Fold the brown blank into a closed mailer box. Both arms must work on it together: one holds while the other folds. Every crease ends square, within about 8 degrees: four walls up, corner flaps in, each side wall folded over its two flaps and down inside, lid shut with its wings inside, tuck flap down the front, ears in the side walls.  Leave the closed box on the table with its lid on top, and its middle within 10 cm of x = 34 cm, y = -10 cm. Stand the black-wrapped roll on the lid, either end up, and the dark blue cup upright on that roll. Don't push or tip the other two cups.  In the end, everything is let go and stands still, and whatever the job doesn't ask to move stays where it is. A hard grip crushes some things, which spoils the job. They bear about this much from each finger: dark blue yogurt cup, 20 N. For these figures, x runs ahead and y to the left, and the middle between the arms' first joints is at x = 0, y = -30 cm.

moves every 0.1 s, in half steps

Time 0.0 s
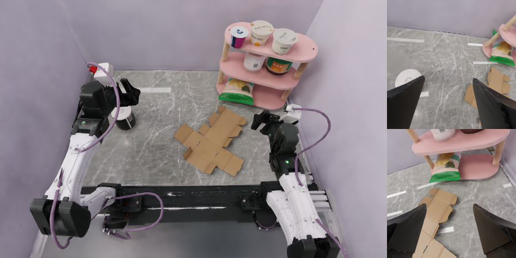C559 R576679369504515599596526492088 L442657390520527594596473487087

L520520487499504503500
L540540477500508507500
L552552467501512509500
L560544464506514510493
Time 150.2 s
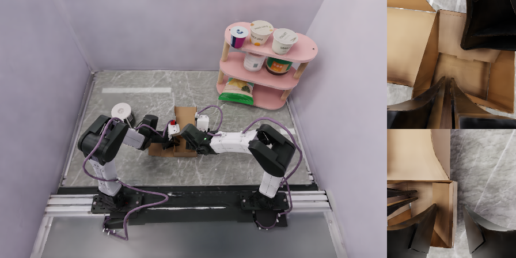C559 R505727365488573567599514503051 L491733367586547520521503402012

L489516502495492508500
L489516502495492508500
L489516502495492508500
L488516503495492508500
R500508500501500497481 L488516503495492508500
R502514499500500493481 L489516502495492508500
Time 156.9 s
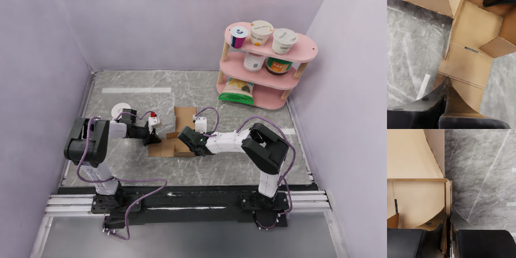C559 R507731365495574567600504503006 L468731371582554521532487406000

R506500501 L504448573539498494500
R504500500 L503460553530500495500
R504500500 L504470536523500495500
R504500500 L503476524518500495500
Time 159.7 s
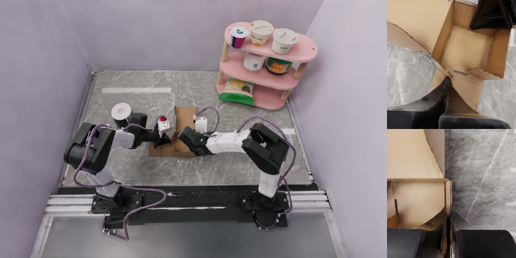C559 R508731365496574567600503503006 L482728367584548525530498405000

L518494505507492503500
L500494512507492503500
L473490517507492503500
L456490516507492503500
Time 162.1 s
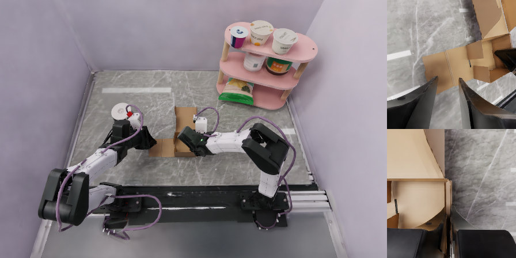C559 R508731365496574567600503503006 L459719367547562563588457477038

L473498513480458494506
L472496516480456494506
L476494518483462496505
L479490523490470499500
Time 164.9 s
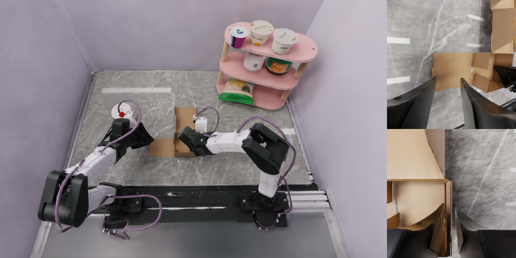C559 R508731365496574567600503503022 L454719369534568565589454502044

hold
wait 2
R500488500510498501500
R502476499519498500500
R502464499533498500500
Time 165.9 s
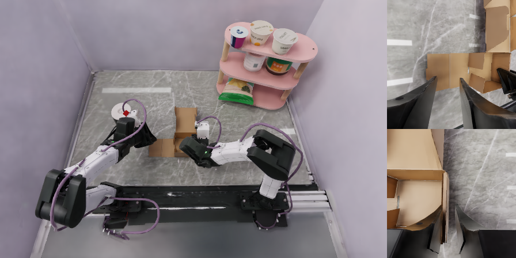C559 R509727362495556583600501505022 L460716369534568565590457497041

R491468508542502502500 L559484484497496528495
R489468509540502503500 L543496482493486533495
R492474505533502503500 L533504481491486534500
R492482503524502501500 L536514479492488531500
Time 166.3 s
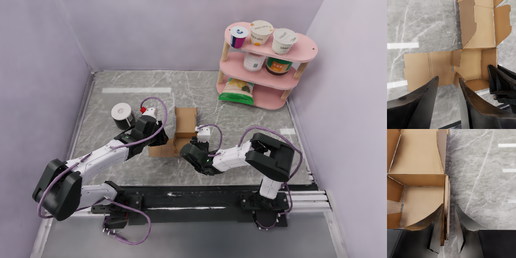C559 R509724363494541591600502505022 L473712367529570565594468494036

R492488503514502500500 L521524482493484530500
R495496503508500497500 L517532482494484528500
R497504499 L518528479496488524500
R498508497 L504518488497490518500
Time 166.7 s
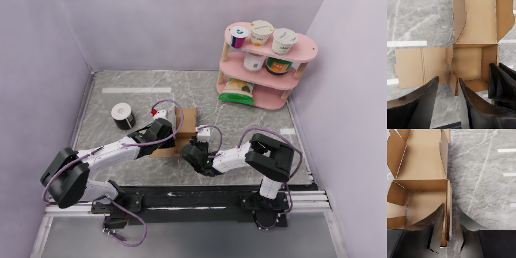C559 R508722363495536593600504504022 L479715365519574564597477497036

R498510497501498494496 L500514493500490514500
R498510497 L500514496498490511500
R501510497 L502516492498492511500
R501508497 L502516492496494509500
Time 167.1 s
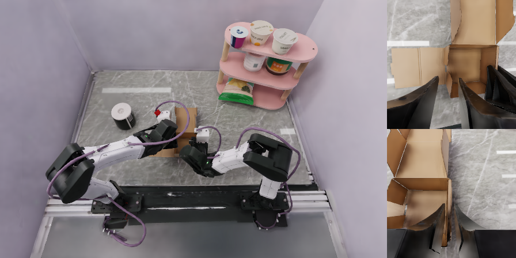C559 R508723363495536593600502505019 L482716366516574565598480499036

L502516492498494508500
L502514492498496508500
L502514492498496508500
R500500500498500501482 L498510494498496508500
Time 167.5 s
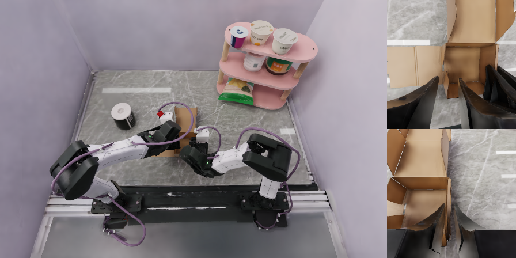C559 R508723363495536593600501505015 L484717365515575565598481499036

R500500500498500501482 L494506494500496507500
R500500500498500501489 L490506495500496507500
R500500500498500501495 L487506494500496507500
R500500500498500501495 L487506494500496507500
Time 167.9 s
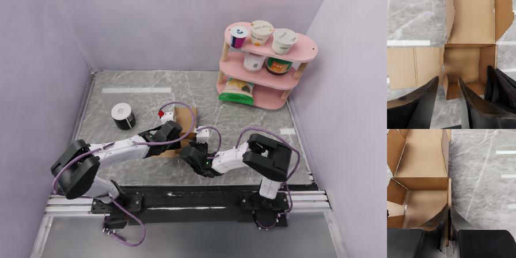C559 R508723363495536593600501505006 L484717365515575565598481499036

R500500500498500501495 L488506493500496507500
L488508493499498506500
L490508495499498506500
L491506496
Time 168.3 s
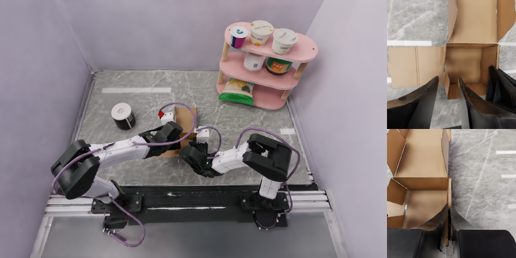C559 R508723363495536593600501505006 L484717365513575565599483500036

L493506497
L495504496
L498504497
L499504498
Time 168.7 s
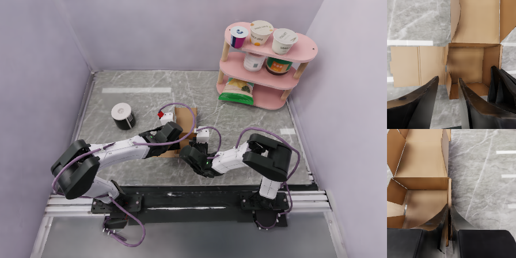C559 R508723363495536593600502505006 L483718365512575565599484501036

hold
L502504492484502505500
L504506488471504511500
L507508486463504516500
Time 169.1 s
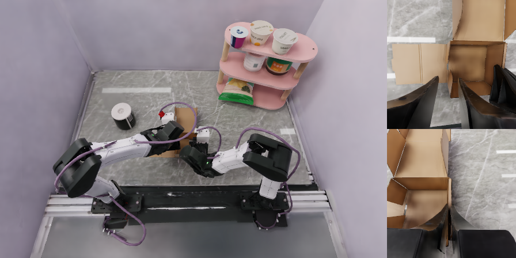C559 R508723363495536593600502505006 L483718364509579561599488501036

L511508484459504517500
L502524477466498522500
L493536474475492528500
L489540476485492524493
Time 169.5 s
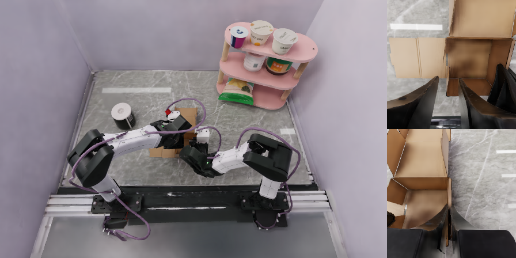C559 R508723363495536593600502505006 L485722363500587549600499503035

L490534485492492517493
L494518494498494508495
L498506504500494504500
L498502504
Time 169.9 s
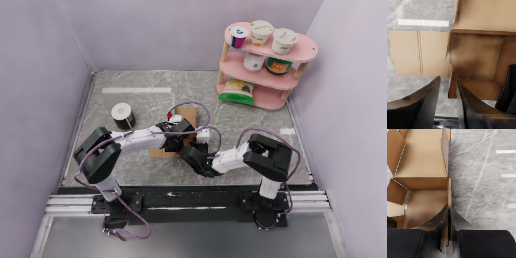C559 R508723363495537593600502505006 L484726361494588547600504505030

L499502503499498503483
L499498503501498502483
L501498502500500500488
hold
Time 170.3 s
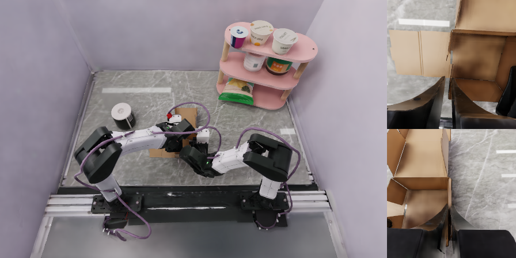C559 R508723363495537593600502505006 L483726361493588547600504506013

hold
hold
L501498502500500500486
L500500500500500500486
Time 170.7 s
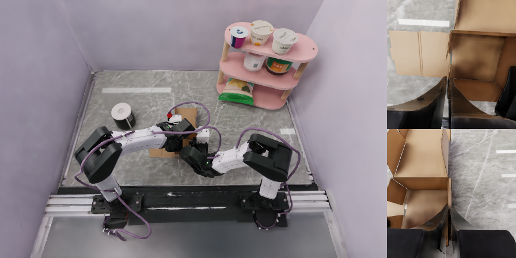C559 R508723363495537593600502505006 L484726361493588547600504506004

L500500500500500500492
hold
hold
hold
R498500501500500500514
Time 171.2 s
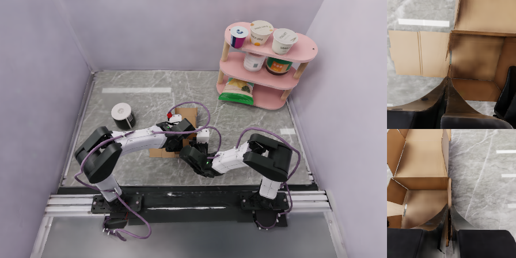C559 R508723363495537593600502505007 L484726361494588547600504506001

R498500501500500500510
R498500501500500500508
R502494503
R503492505504504500500
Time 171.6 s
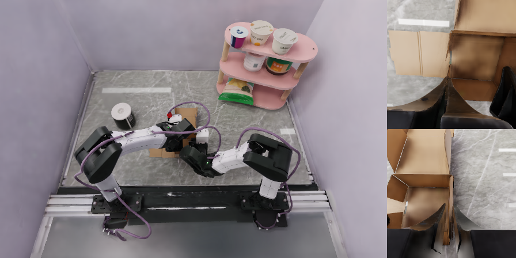C559 R507724362493539592600502507016 L484726361494588547600504506001

R503492505504504500500
R506490510504504500500
R507490515504504500500
R508488516504504500500
R507490515506504501500 L499502503493500500499
R503490512504504502500 L499504506487500501499
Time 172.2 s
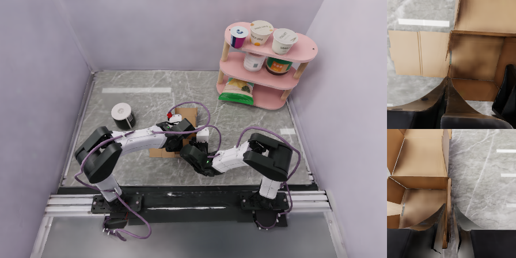C559 R508724363494539592600500507016 L484726361493588547600504506001

R500490507505502504500 L500506507479500501499
R500490507505502504500 L500508504476502499499
R500490507505502504500 L497508499480502499499
R502492506505504504500 L497508492485502498499
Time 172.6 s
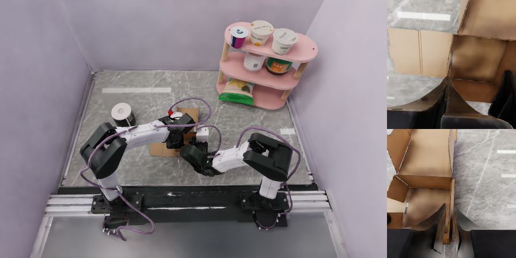C559 R508723364493538592600501507016 L484726363493591541600505507001

R503494505 L498504489490504499499
R505496504 L499504491490504499499
R504498502 L497504492493504500499
R504500502 L498502494493502500499
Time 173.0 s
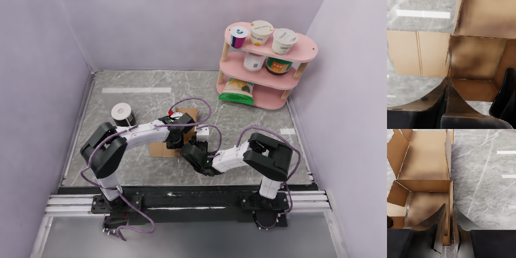C559 R508723364494536593600502506016 L484727363493592539600505506001

L497502495494502499499
L498502497
R502502499
R502504499
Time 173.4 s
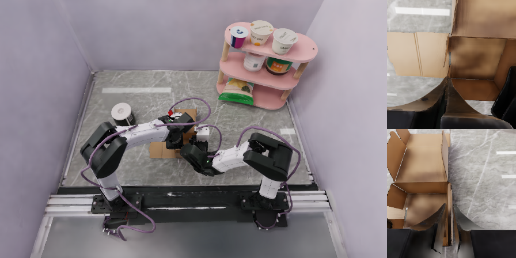C559 R508722365495536593600502505016 L484727362494593537600505505001

R501504497
R501504497
R501502497
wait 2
R502502499
hold
R502504499499498498494
R502506499499498498494
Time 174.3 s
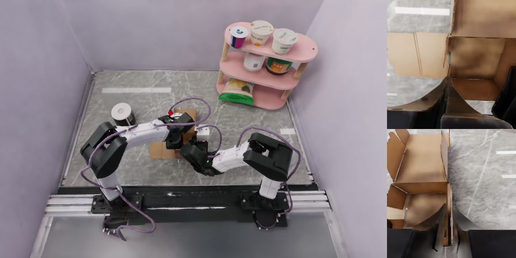C559 R508722365495536593600502505012 L484727362494593537600505505001

R502506499499498498486
R502506499499498498490
R502506499499498498494
R502506499499498498495
R501506497499500498495
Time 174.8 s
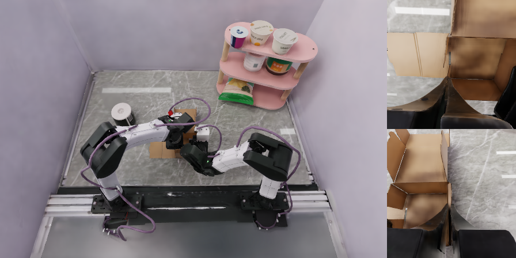C559 R508722365495536593600502505006 L484727362494593537600505505001

R501506497
R502506499
R502506499 L500500500500500500517
R501506497 L500500500500500500517
R502506499 L500500500500500500515
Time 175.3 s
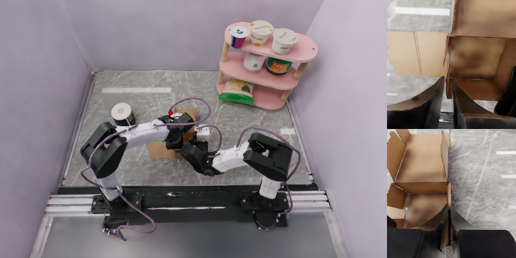C559 R508722365495536593600502505006 L484727362494593537600505505016

R502506499
R502506499
R501506497
R501506497
R502506499 L500500500500500500509
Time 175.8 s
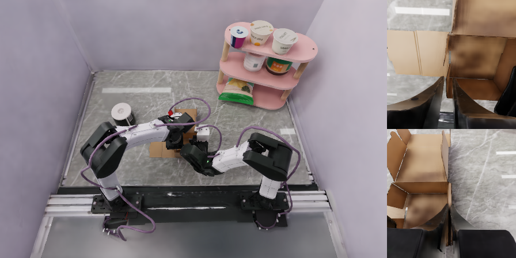C559 R508722365495535593600502505006 L484727362494593537600505505018

R502506499 L500500500500500500509
R502504499 L500500500500500500506
R501504497
R501506497
R501506497
R502504499 L500488500
R502504499 L500474500
